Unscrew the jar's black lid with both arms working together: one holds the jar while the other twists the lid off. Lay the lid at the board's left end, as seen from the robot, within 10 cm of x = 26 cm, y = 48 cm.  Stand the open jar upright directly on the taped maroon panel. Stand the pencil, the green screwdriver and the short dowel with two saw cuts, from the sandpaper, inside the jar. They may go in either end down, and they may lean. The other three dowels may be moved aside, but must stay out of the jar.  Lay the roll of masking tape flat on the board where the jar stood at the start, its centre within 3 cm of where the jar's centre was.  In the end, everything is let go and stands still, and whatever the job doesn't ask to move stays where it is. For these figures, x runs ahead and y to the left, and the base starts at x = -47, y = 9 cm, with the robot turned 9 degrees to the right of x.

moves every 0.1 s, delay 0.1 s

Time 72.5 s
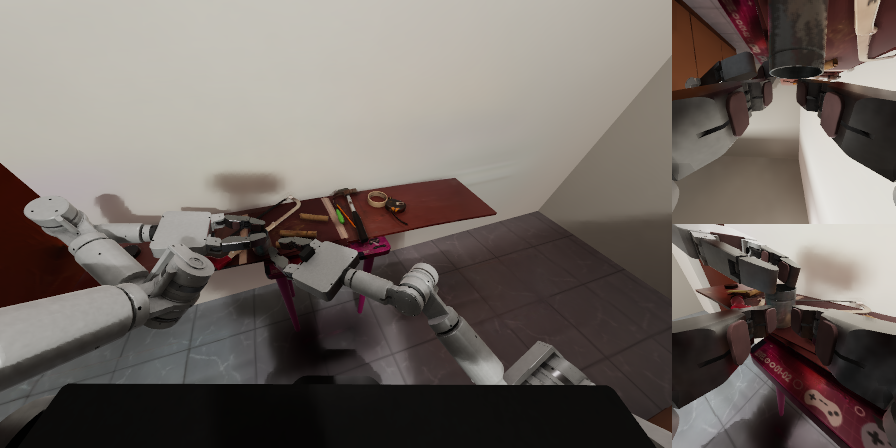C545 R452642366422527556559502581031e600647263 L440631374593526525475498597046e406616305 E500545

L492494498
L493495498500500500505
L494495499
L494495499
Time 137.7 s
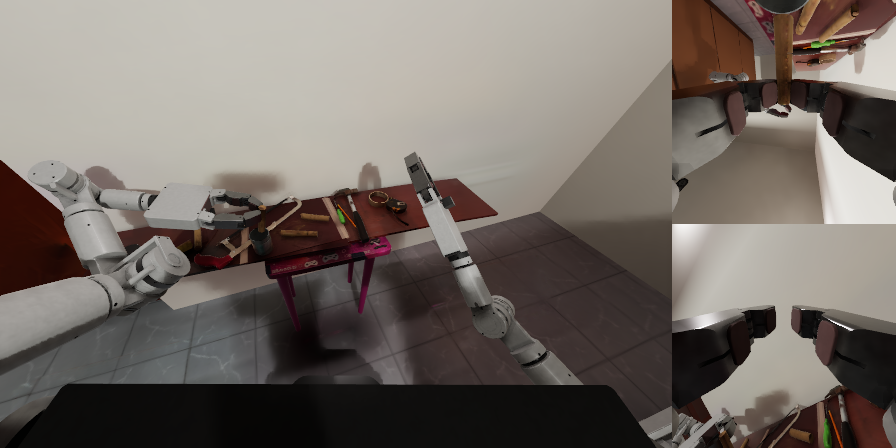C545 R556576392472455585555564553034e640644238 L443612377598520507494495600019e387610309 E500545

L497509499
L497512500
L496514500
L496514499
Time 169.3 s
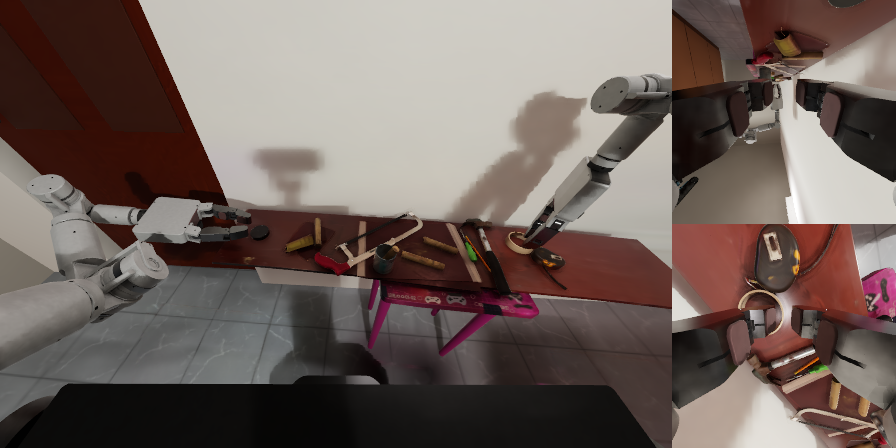C544 R670643370500600499438499422034e652511293 L432626374598520507493496600047e377612304 E500545

hold
hold
hold
hold
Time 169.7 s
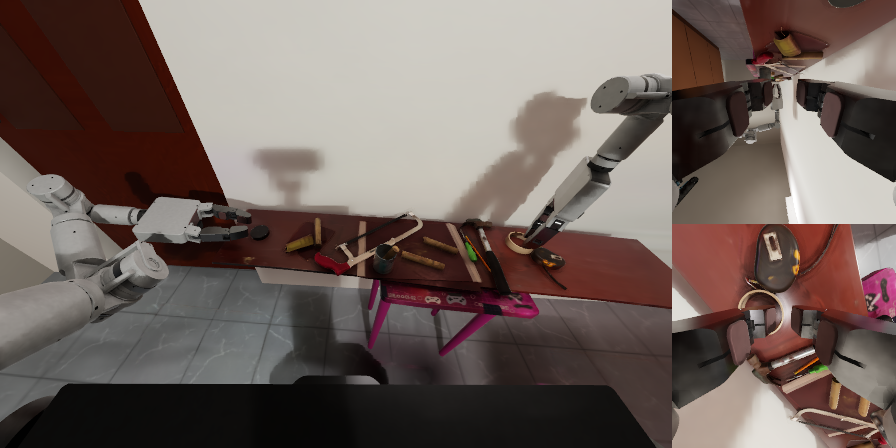C544 R670643370500600499438499422032e652511293 L432626374598520507493496600045e377612304 E500545

hold
hold
hold
hold
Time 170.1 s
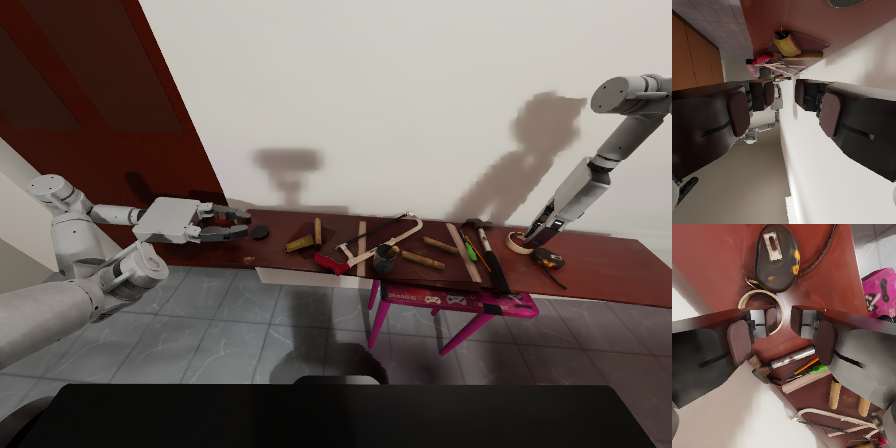C544 R670643370500600499438499422033e652511293 L432626374598520507493496600043e377612304 E500545

hold
hold
hold
L500500500500500500505
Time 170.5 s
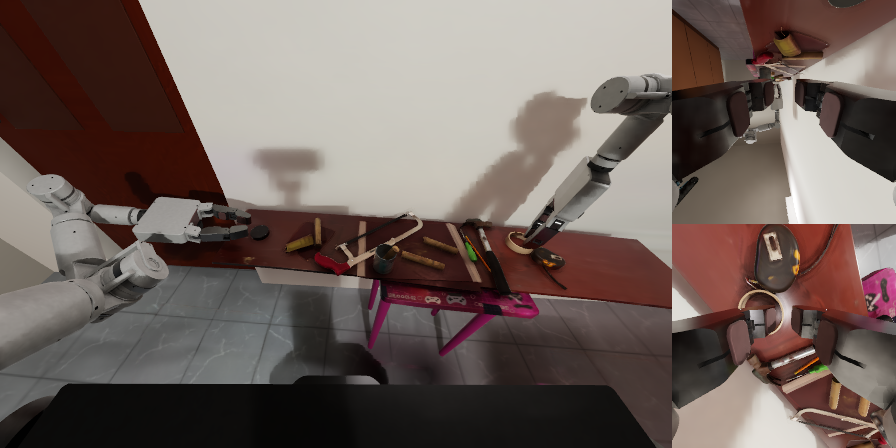C544 R670643370500600499438499422032e652511293 L432626374598520507493496600045e377612304 E500545

hold
hold
L500500500500500500505
hold
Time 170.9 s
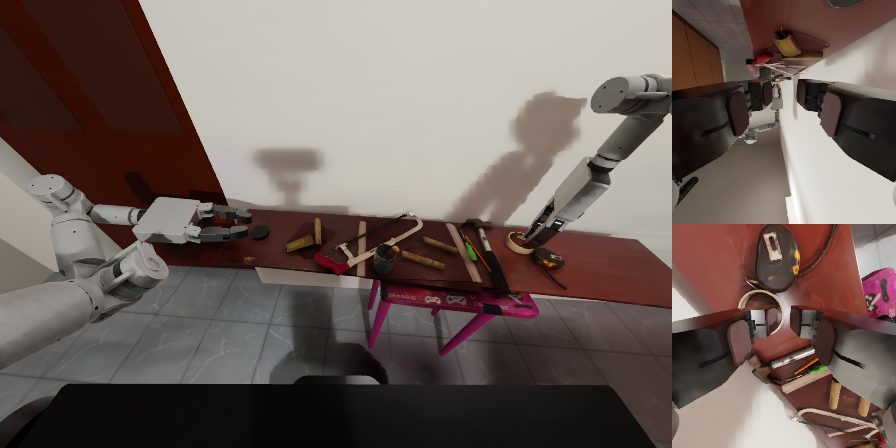C544 R670643370500600499438499422032e652511293 L432626374598520507493496600047e377612304 E500545

hold
L500499500500500500506
hold
hold
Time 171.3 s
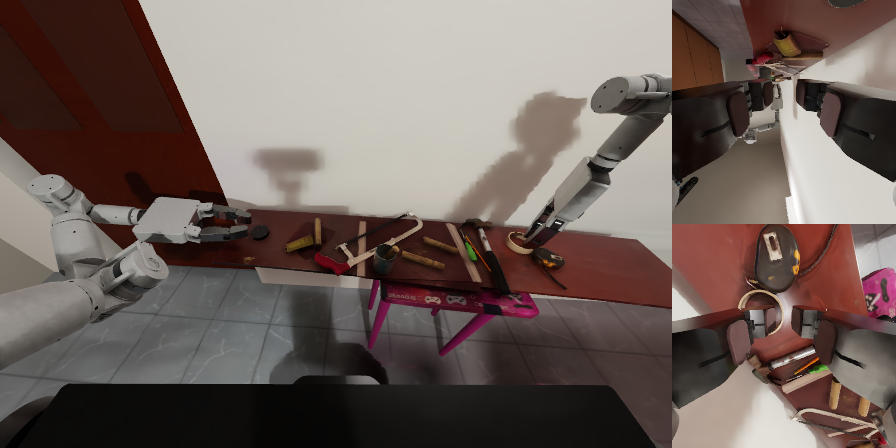C544 R670643370500600499438499422033e652511293 L432626374598520507493496600043e377612304 E500545

L500500500500500500506
hold
hold
L500500500500500500505
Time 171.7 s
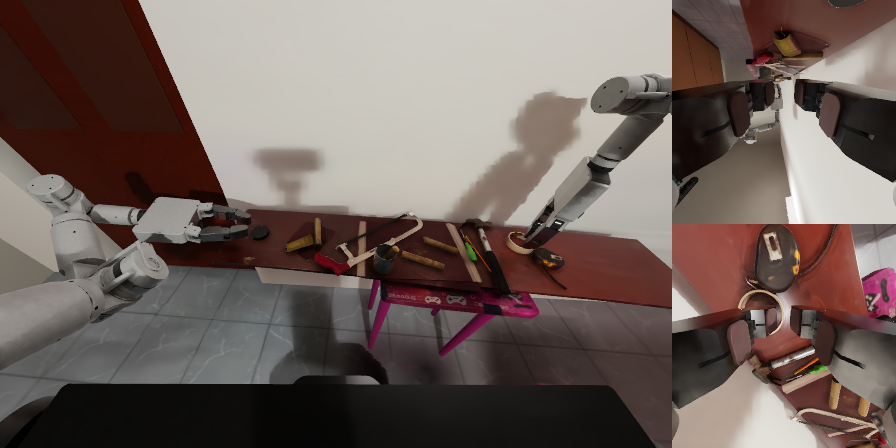C544 R670643370500600499438499422032e652511293 L432626374598520507493496600044e377612304 E500545

hold
hold
L500500500500500500505
hold
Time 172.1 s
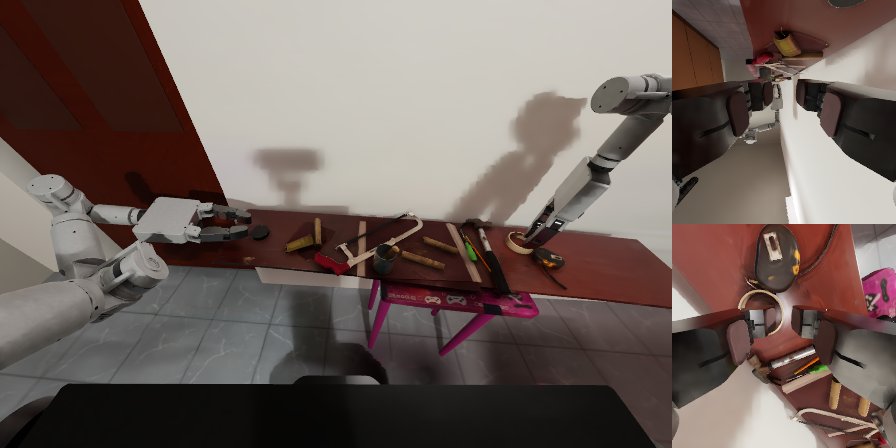C544 R670643370500600499438499422034e652511293 L432626374598520507493496600047e377612304 E500545

hold
L500500500500500500505
hold
hold
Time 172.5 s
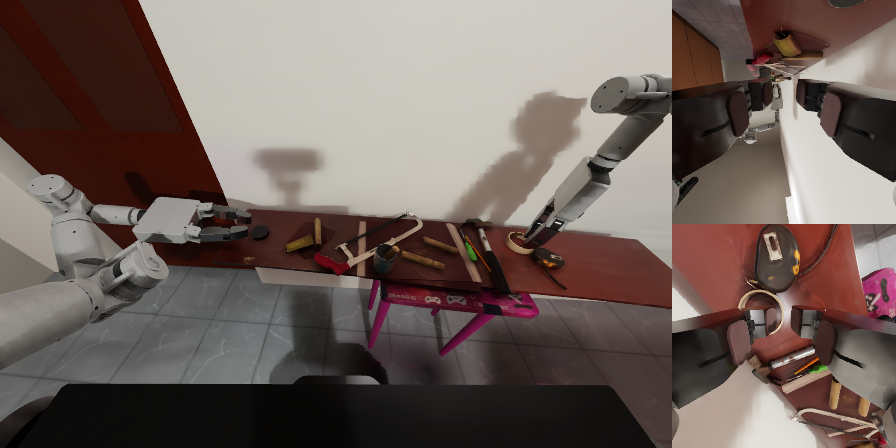C544 R670643370500600499438499422032e652511293 L432626374598520507493496600045e377612304 E500545

hold
hold
hold
hold
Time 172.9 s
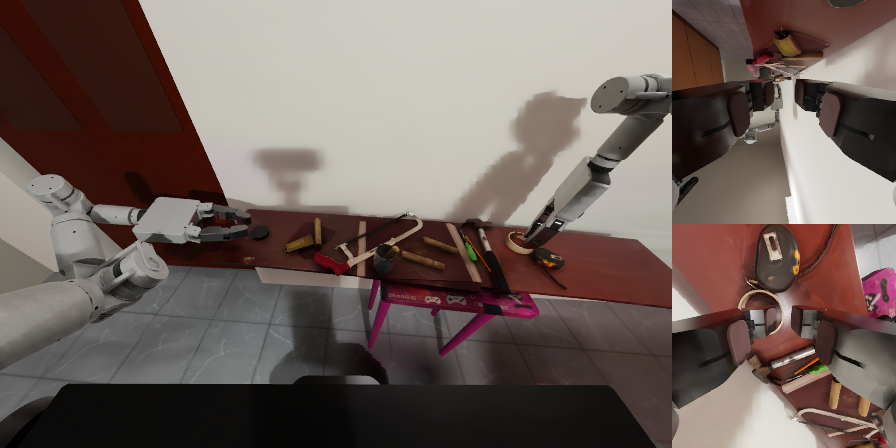C544 R670643370500600499438499422034e652511293 L432626374598520507493496600044e377612304 E500545

hold
R500506501
R501512502
R501514501
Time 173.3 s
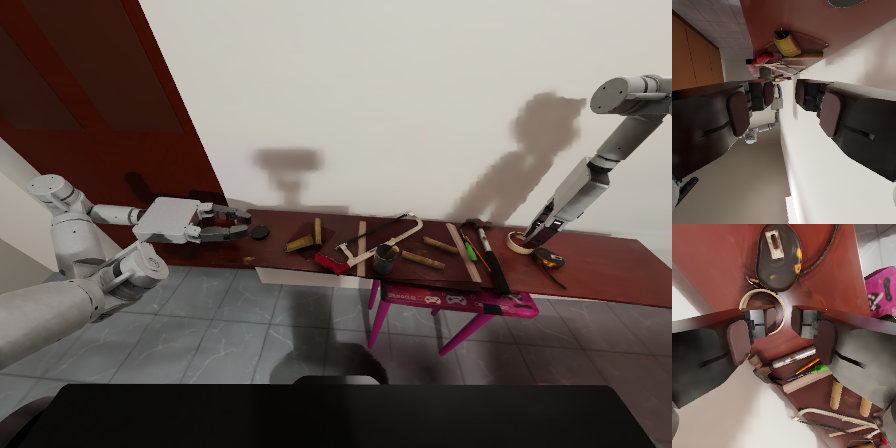C544 R670644371500600500438500422032e652512294 L432626374598520507493496600046e377612304 E500545

R500515501
R500512501
R500512500 L500499500500500500505
R500513500
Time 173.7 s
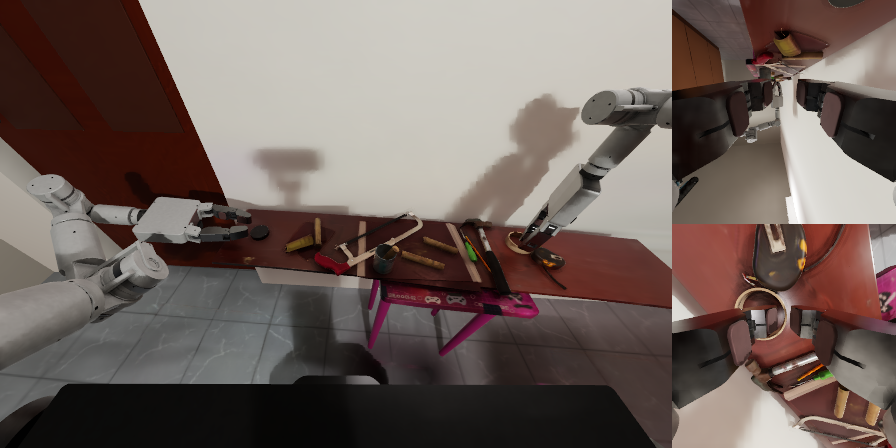C544 R670650372500600500438500422032e653514295 L432626374598520507493496600047e377612304 E500545

R500509499
R501509499 L500500500500500500505
R500513500
R500510499
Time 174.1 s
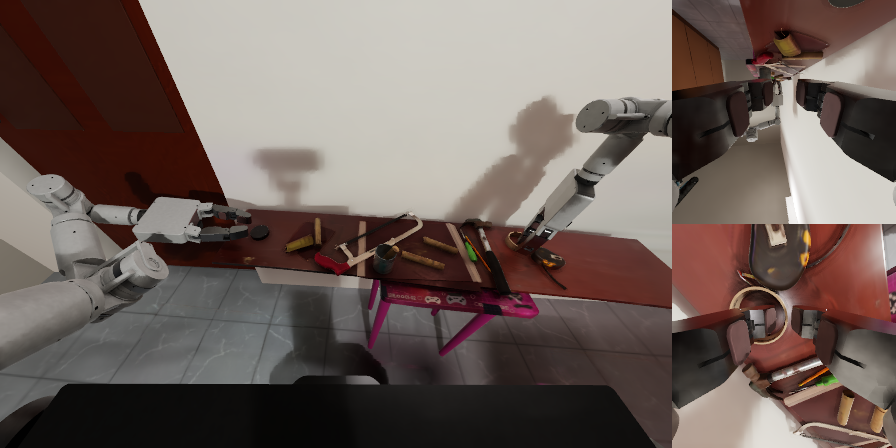C544 R670654372500600500438500422032e653516296 L432626374598520507493496600043e377612304 E500545

R500505499 L500500500500500500506
R500503500
R500502500
L500500500500500500505
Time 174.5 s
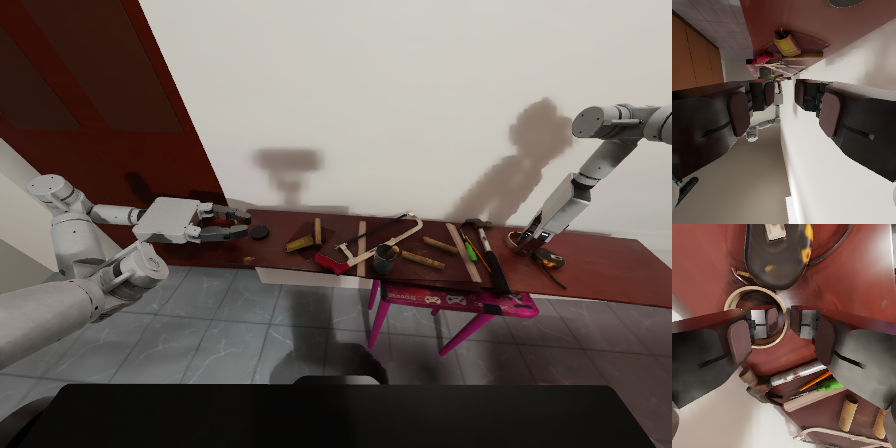C544 R670657372500600500438500422032e653517297 L432626374598520507493496600045e377612304 E500545

R500500500500500500480
R500500500500500500481
L500500500500500500505
R500500500500500500507
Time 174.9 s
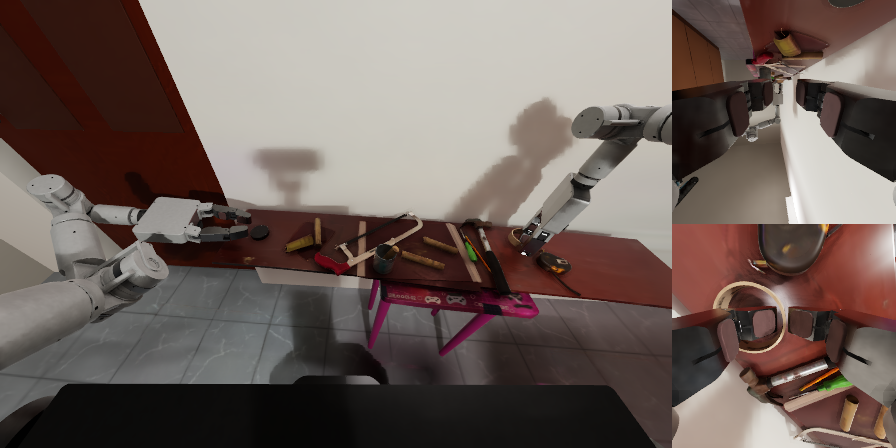C544 R670657372500600500438500422010e653517297 L432626374598520507493496600047e377612304 E500545

hold
L500499500500500500505
hold
hold
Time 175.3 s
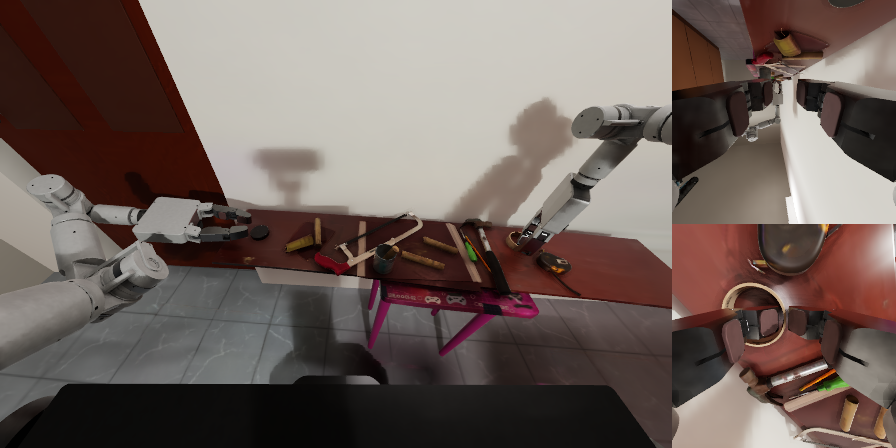C544 R670657372500600500438500422014e653517297 L432626374598520507493496600047e377612304 E500545

hold
hold
hold
hold
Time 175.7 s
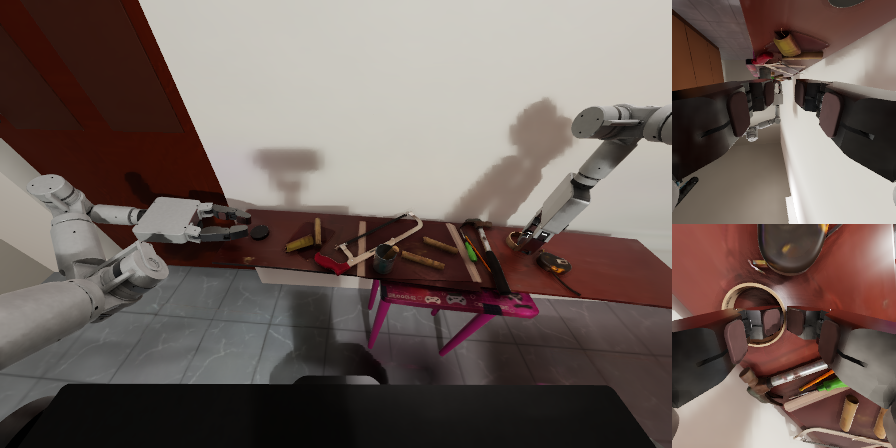C544 R670657372500600500438500422014e653517297 L432626374598520507493496600044e377612304 E500545

hold
hold
hold
hold
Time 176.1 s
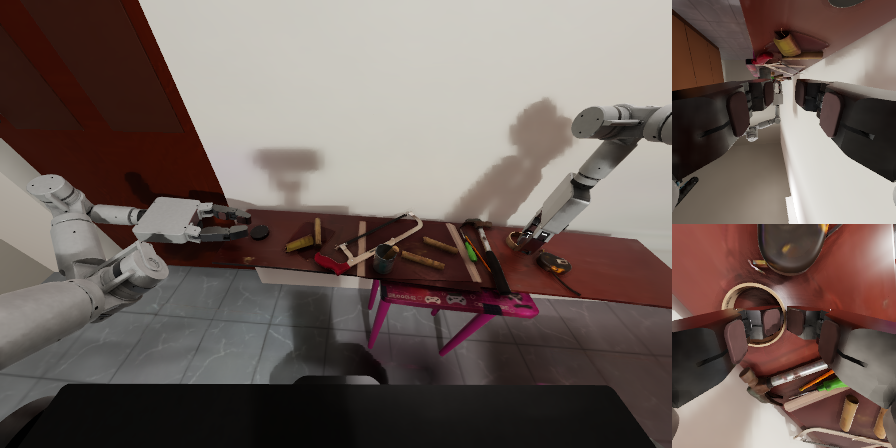C544 R670657372500600500438500422014e653517297 L432626374598520508493496600046e377612304 E500545

hold
hold
L500500500500500500505
hold
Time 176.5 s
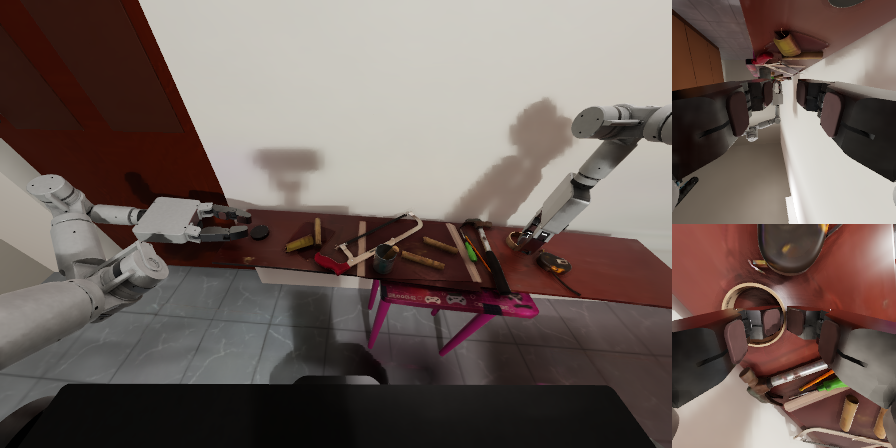C544 R670657372500600500438500422014e653517297 L432626374598520508493496600046e377612304 E500545

hold
L500500500500500500506
hold
hold
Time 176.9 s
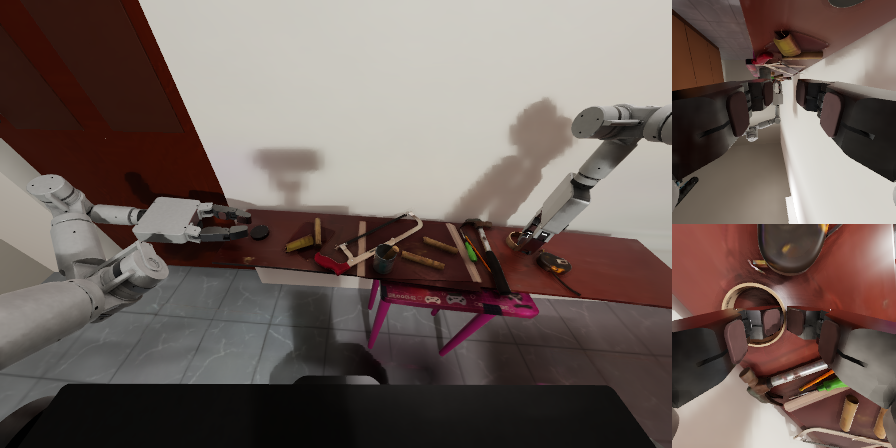C544 R670657372500600500438500422014e653517297 L432626374598520508493496600044e377612304 E500545

L500500500500500500506
hold
hold
L500500500500500500505
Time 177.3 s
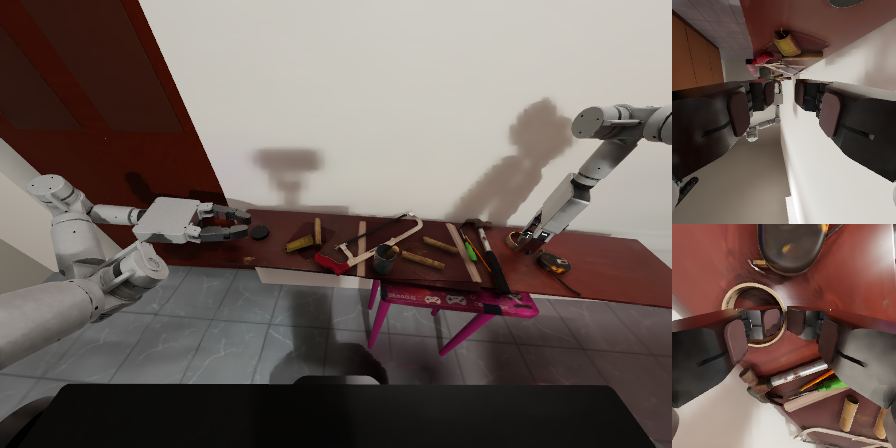C544 R670657372500600500438500422014e653517297 L432626374598520508493496600045e377612304 E500545

hold
hold
L500500500500500500505
hold
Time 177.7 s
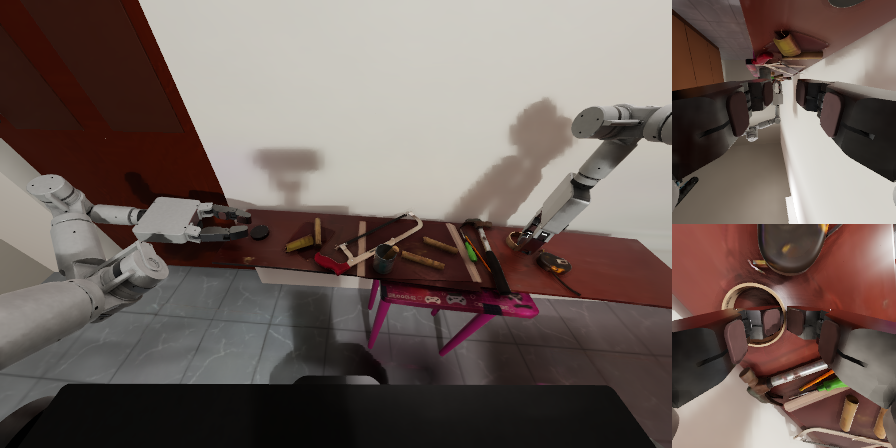C544 R670657372500600500438500422014e653517297 L432626374598520508493496600046e377612304 E500545

hold
L500500500500500500505
hold
hold
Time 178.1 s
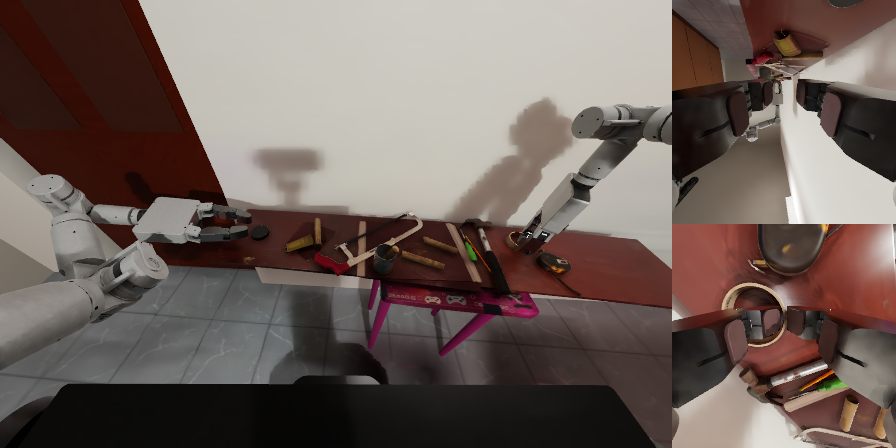C544 R670657372500600500438500422014e653517297 L432626374598520508493496600044e377612304 E500545

L500499500500500500505
hold
hold
L500500500500500500505
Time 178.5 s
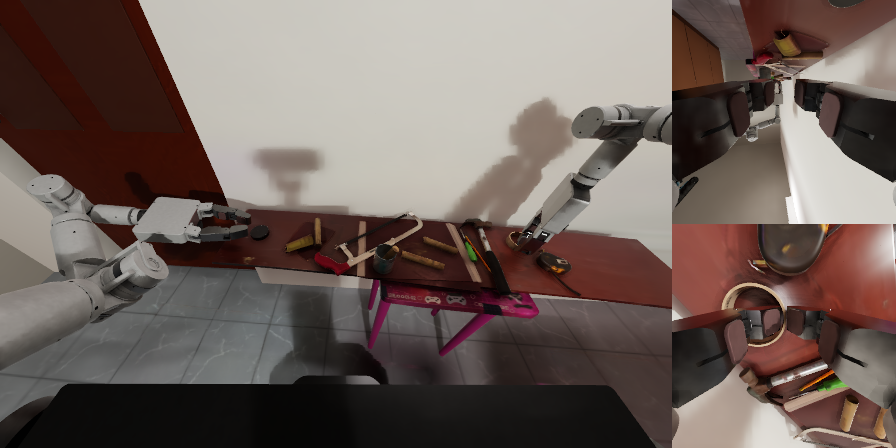C544 R670657372500600500438500422014e653517297 L432626374598520508493496600045e377612304 E500545

hold
hold
R500496500
R500492500
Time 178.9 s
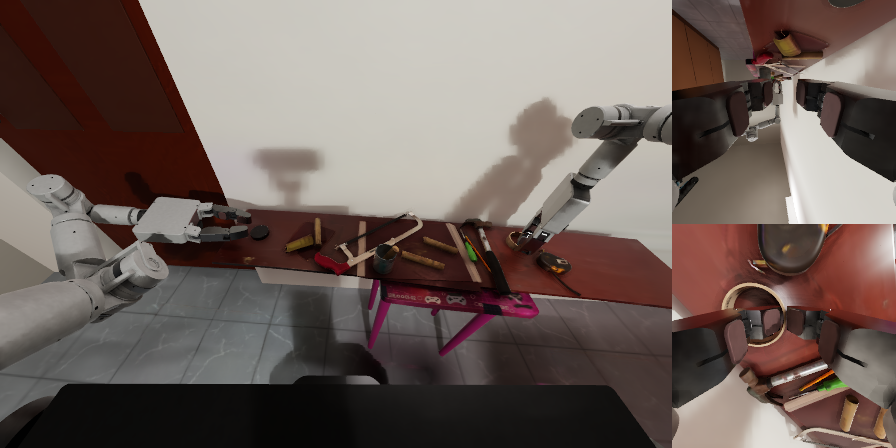C544 R670657372500600500438500422014e653517296 L432626374598520508493496600047e377612304 E500545

R500489500
R500486500
R500485501
R501488501
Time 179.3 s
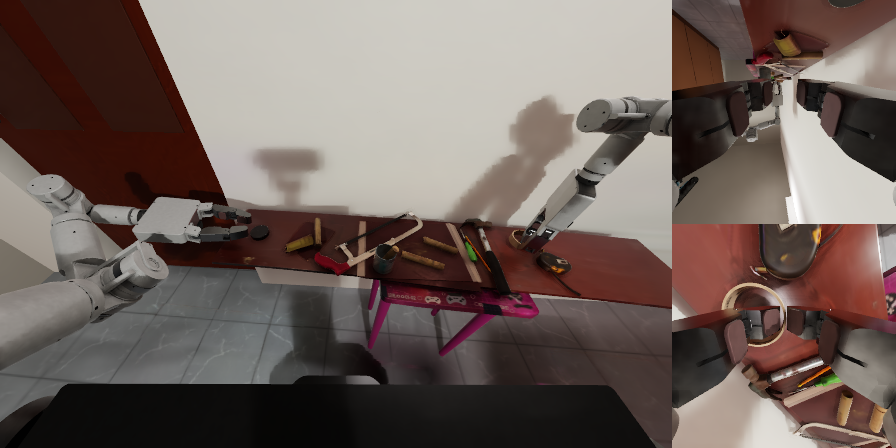C544 R671652371500600499437500422014e653515296 L432626374598520508493496600045e377612304 E500545

R500488501
R500486500
R500485501
R500488501
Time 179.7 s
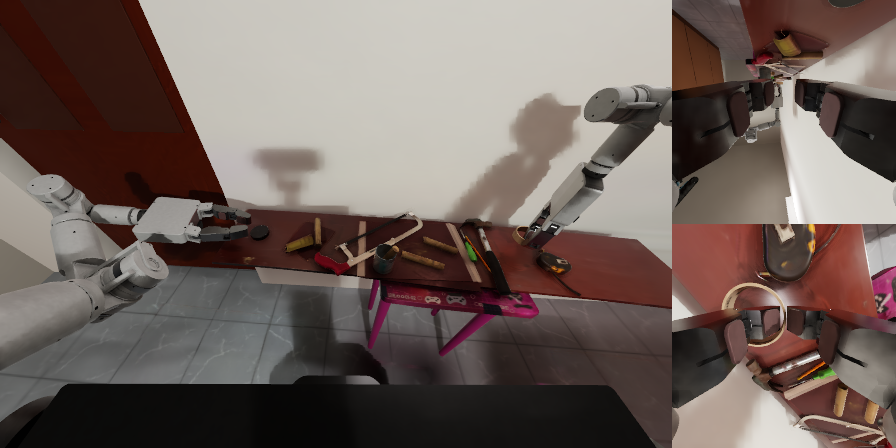C544 R671647371500600499437500422014e653513295 L432626374598520508493496600044e377612304 E500545

R500494501
hold
hold
hold
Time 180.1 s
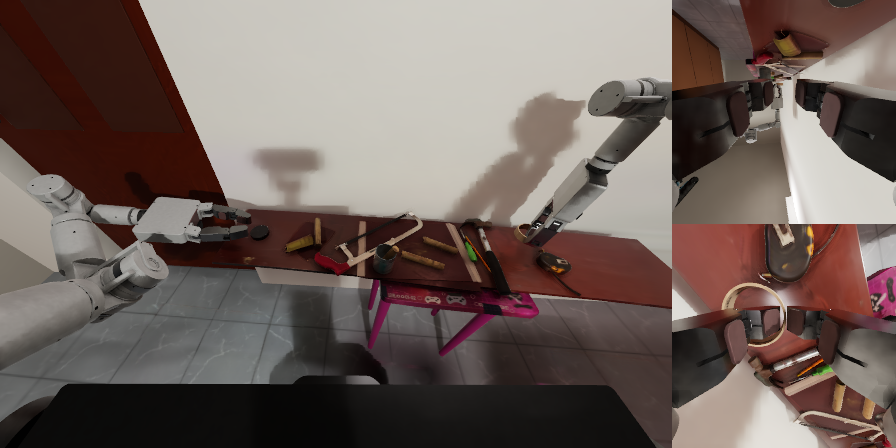C544 R671645371500600500437500422014e652513294 L432626374598520508493496600046e377612304 E500545

hold
hold
hold
hold
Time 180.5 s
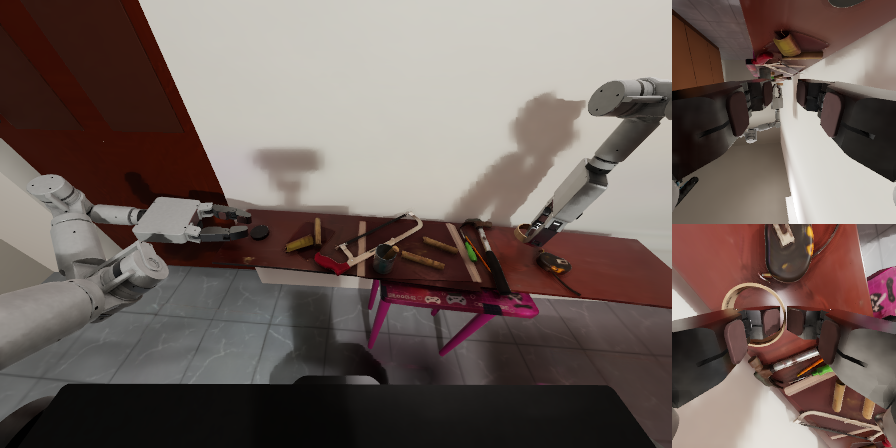C544 R671645371500600500437500422014e652513294 L432626374598520508493496600047e377612304 E500545

hold
L500500500500500500505
hold
hold
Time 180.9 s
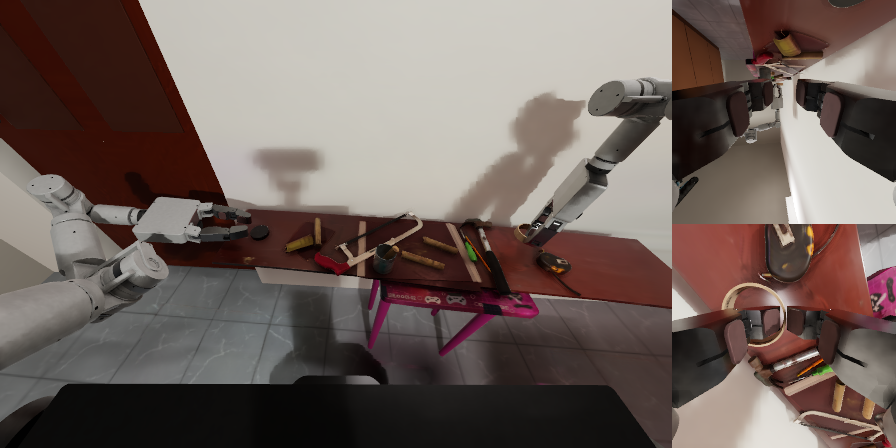C544 R671645371500600500437500422014e652513294 L432626374598520508493496600044e377612304 E500545

L500500500500500500506
hold
hold
L500500500500500500505
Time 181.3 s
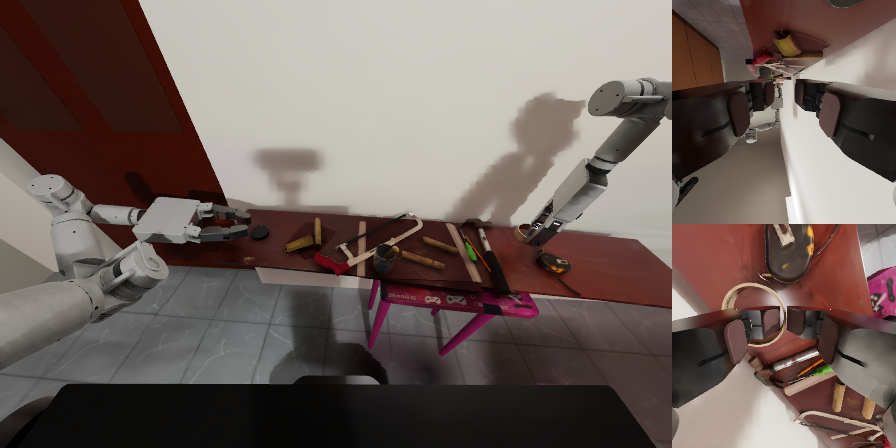C544 R671645371500600500437500422014e652513294 L432626374598520508493496600045e377612304 E500545

hold
hold
L500500500500500500505
hold
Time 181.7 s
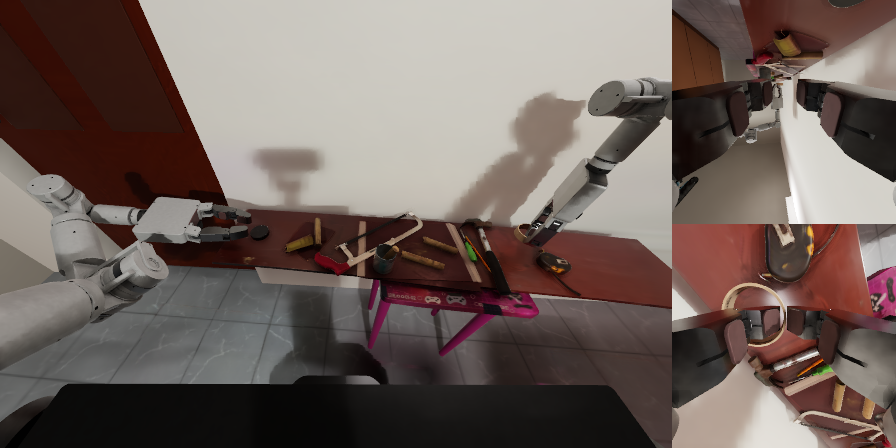C544 R671645371500600500437500422014e652513294 L432626374598520508493496600047e377612304 E500545

hold
L500500500500500500505
hold
hold
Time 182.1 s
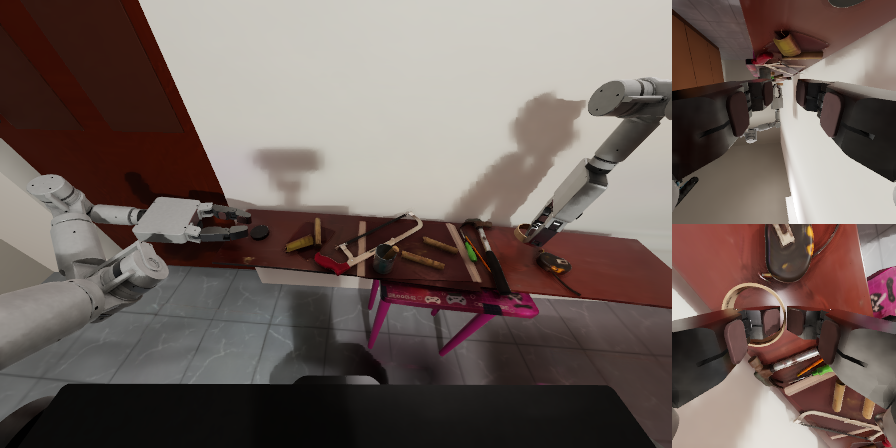C544 R671645371500600500437500422014e652513294 L432626374598520508493496600044e377612304 E500545

L500499500500500500505
hold
hold
hold
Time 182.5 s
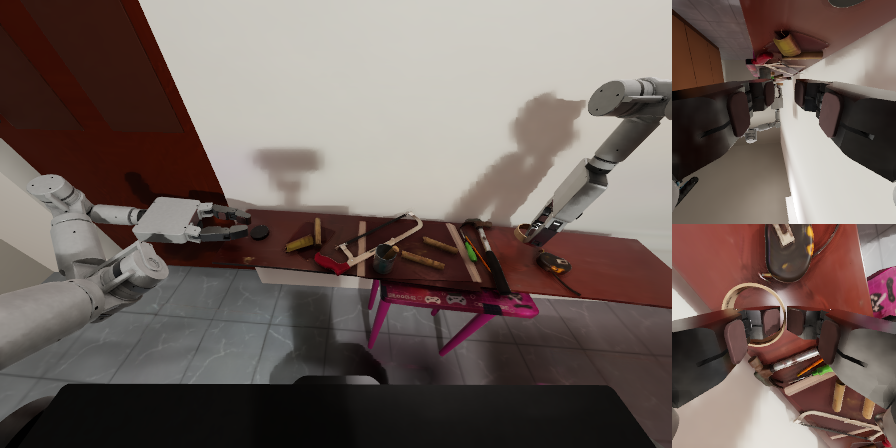C544 R671645371500600500437500422014e652513294 L432626374598520508493496600044e377612304 E500545

hold
hold
hold
hold
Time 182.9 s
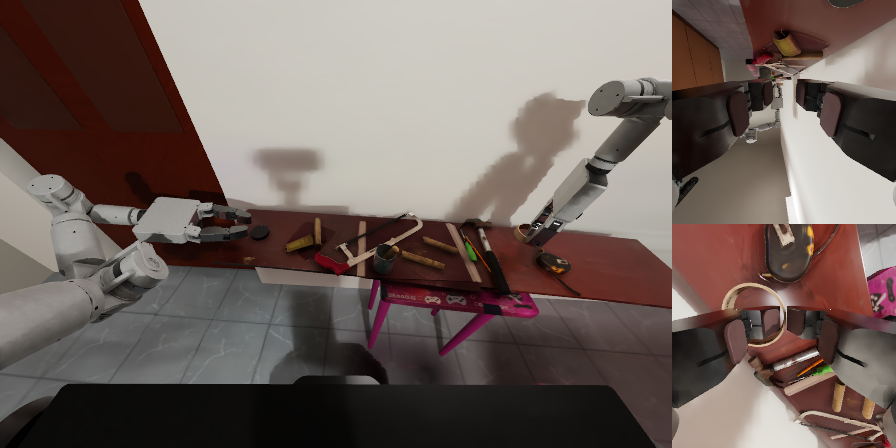C544 R671645371500600500437500422014e652513294 L432626374598520508493496600047e377612304 E500545

hold
hold
hold
hold
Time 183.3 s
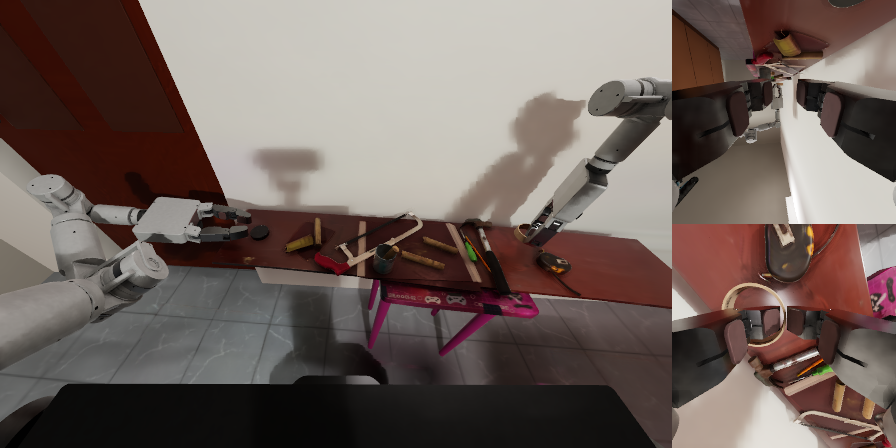C544 R671645371500600500437500422014e652513294 L432626374598520508493496600045e377612304 E500545

hold
hold
hold
hold
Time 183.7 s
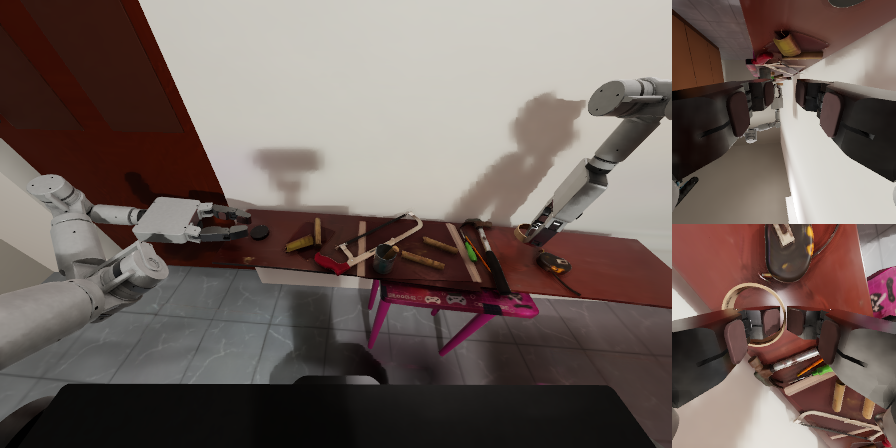C544 R671645371500600500437500422014e652513294 L432626374598520508493496600043e377612304 E500545

L500500500500500500505
hold
hold
L500500500500500500505
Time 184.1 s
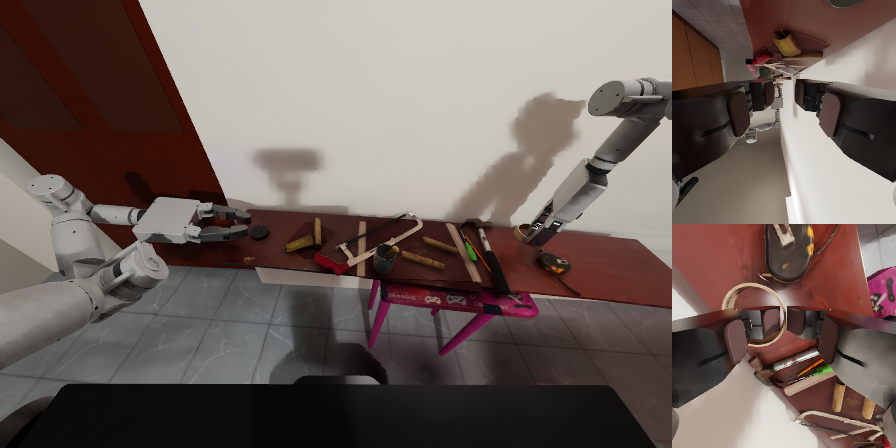C544 R671645371500600500437500422014e652513294 L432626374598520508493496600045e377612304 E500545

hold
hold
L500500500500500500506
hold
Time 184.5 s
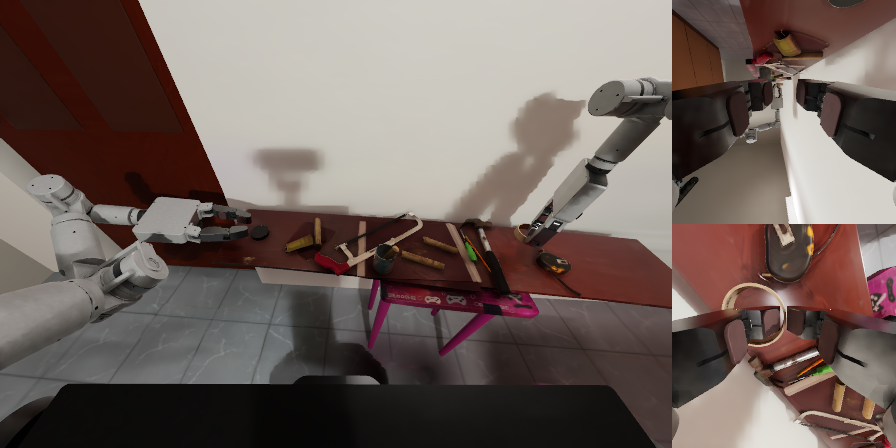C544 R671645371500600500437500422014e652513294 L432626374598520508493496600047e377612304 E500545

hold
L500500500500500500505
hold
hold
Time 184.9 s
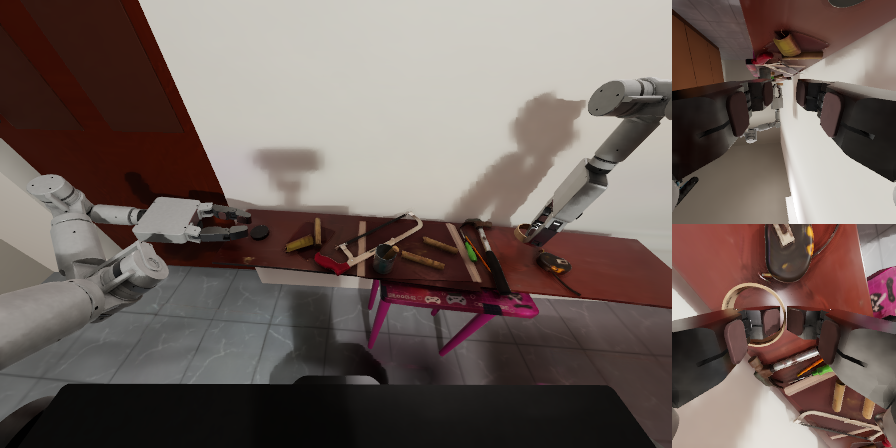C544 R671645371500600500437500422014e652513294 L432626374598520508493496600044e377612304 E500545

L500500500500500500505
hold
hold
hold
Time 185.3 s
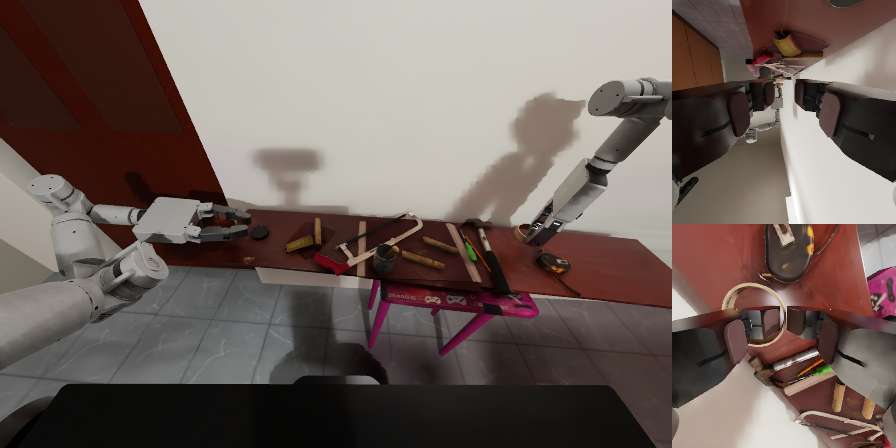C544 R671645371500600500437500422014e652513294 L432626374598520508493496600044e377612304 E500545

hold
hold
hold
hold
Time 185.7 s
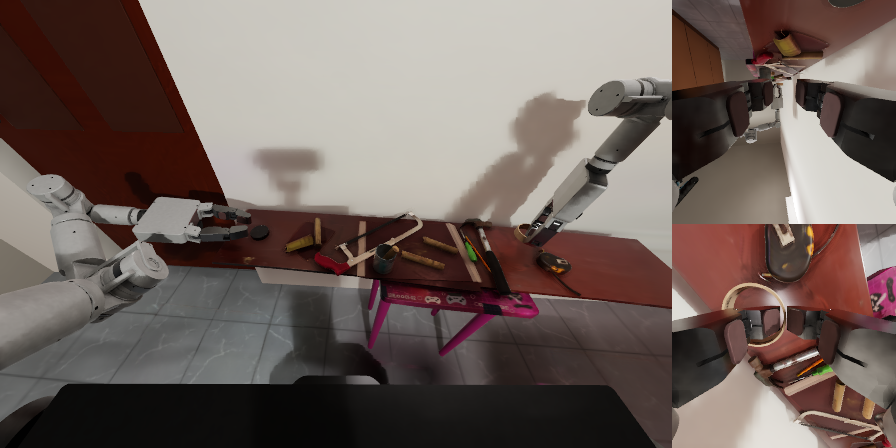C544 R671645371500600500437500422014e652513294 L432626374598520508493496600046e377612304 E500545

hold
hold
hold
hold
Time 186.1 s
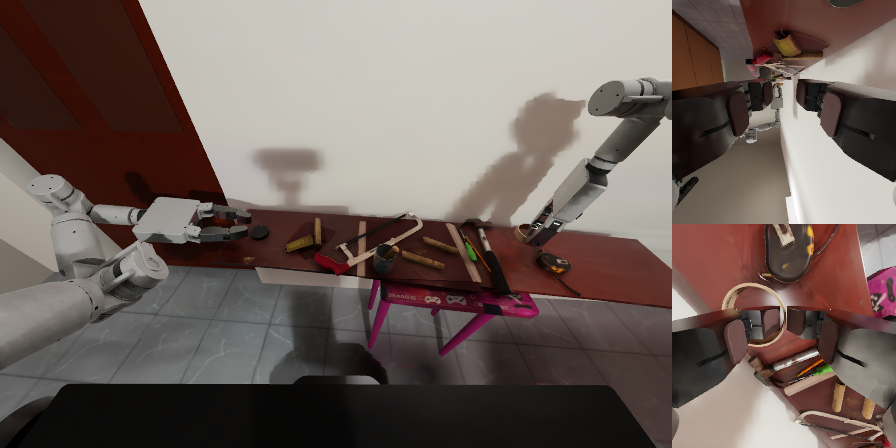C544 R671645371500600500437500422014e652513294 L432626374598520508493496600045e377612304 E500545

hold
R500499498e501498498
R499497491500502500500e503492492
R498495482500504499500e506484483
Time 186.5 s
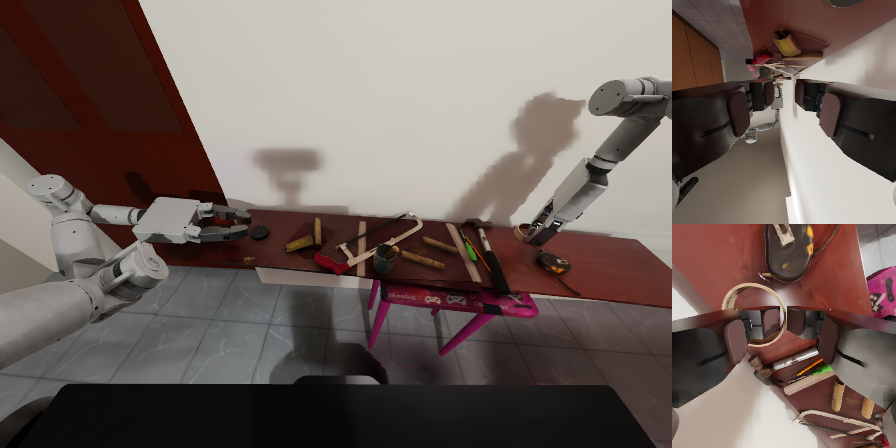C544 R670644371500600500437500422014e653511293 L431626374598520508493496600043e377612304 E500545

R497493474500506499500e508479475
R495493466500507499500e509475468
R493495459500508499500e510474462
R490497454500508500500e511475458 L500499500500500500506
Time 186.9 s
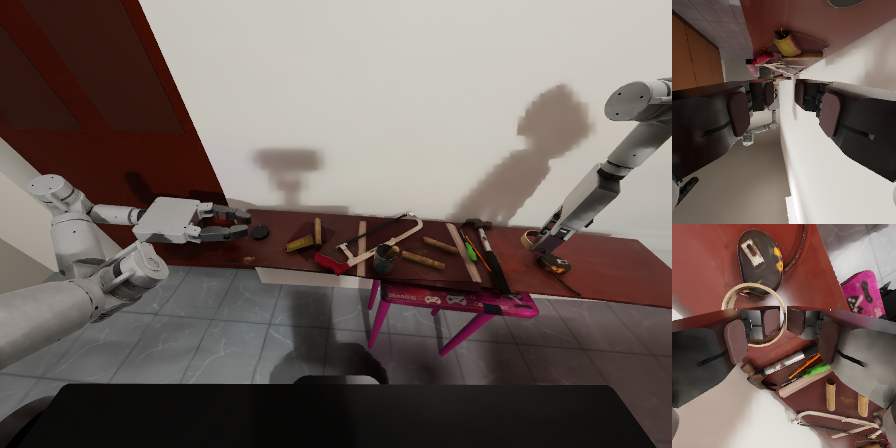C544 R668642358501600499430500429014e656503283 L432626374598520508493496600045e377612304 E500545

R487500452501508501500e511479457
R486503453501507501500e510482459
R487504457500506501500e508488466 L500500500500500500505
R489504467500505501500e506492474
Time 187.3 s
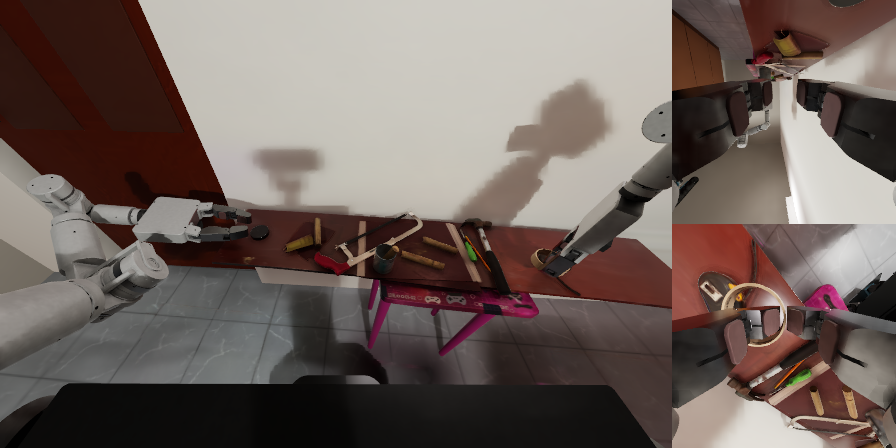C544 R663643339500600500422500438014e659495267 L432626374598520507493496600046e377612304 E500545

R493503480e504496484
R498500492e502499494 L500500500500500500506
R500499499
hold
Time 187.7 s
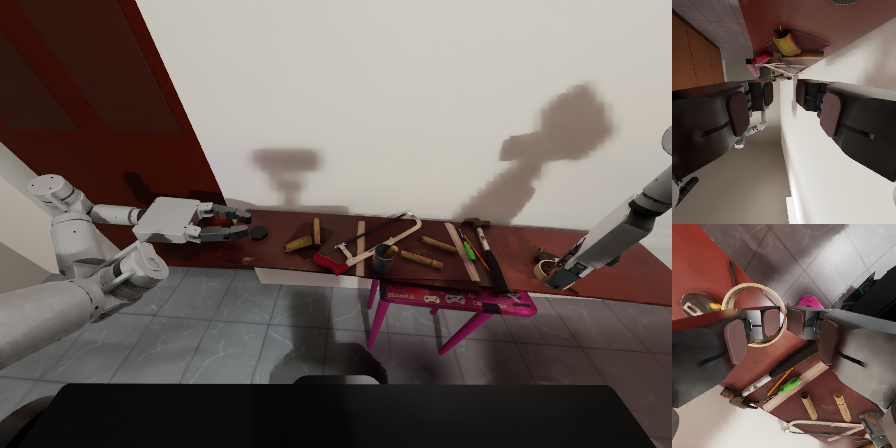C544 R660644331500600500420500440014e661493260 L432626374598520507493496600043e377612304 E500545

L500500500500500500506
hold
hold
L500500500500500500505
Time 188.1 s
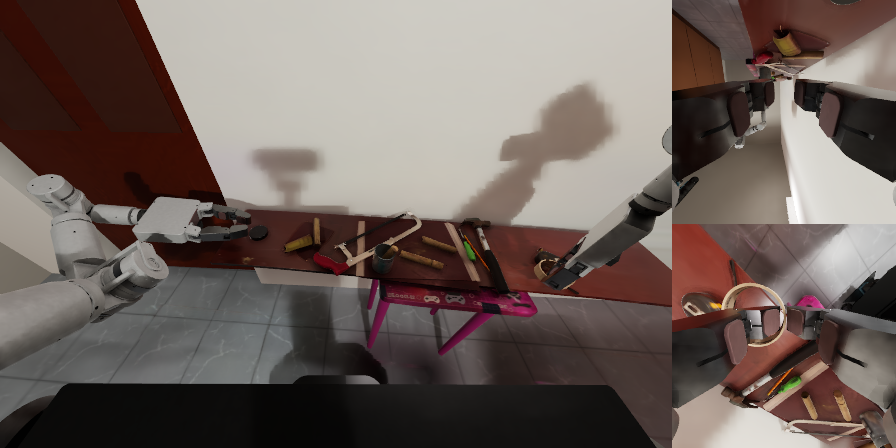C544 R660644332500600500420500440014e661493260 L432626374598520507493496600044e377612304 E500545

hold
hold
L500500500500500500505
hold
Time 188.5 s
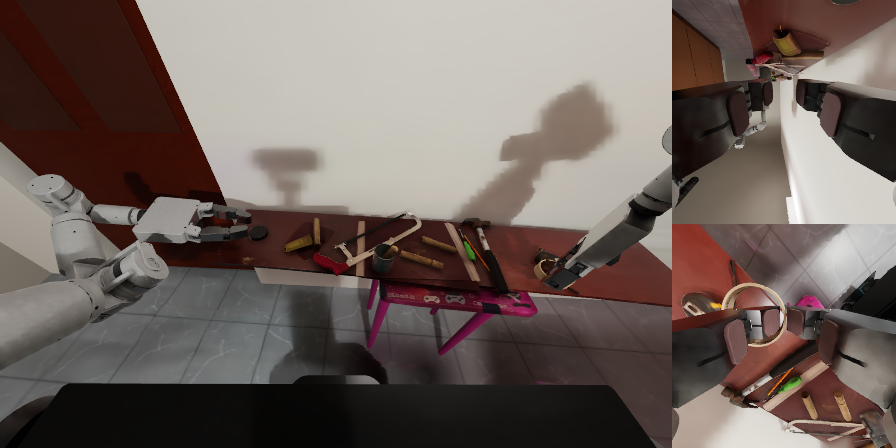C544 R660644332500600500420500440014e661493260 L432626374598520507493496600047e377612304 E500545

hold
hold
hold
hold
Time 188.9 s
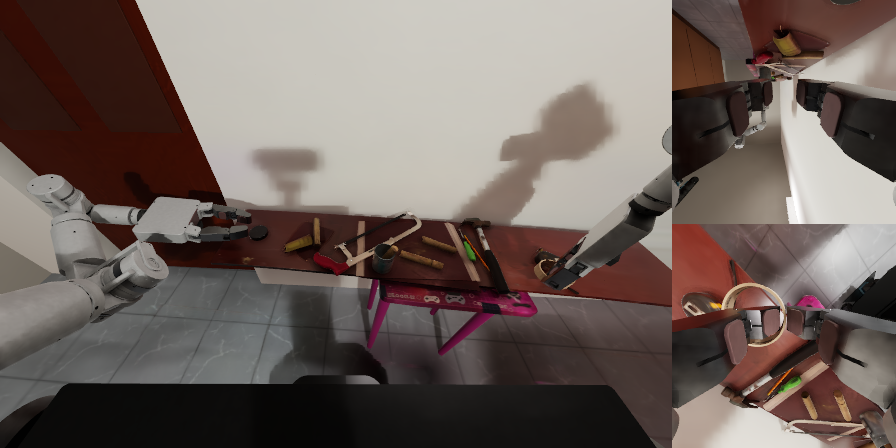C544 R660644332500600500420500440014e661493260 L432626374598520507493496600047e377612304 E500545

hold
hold
hold
hold
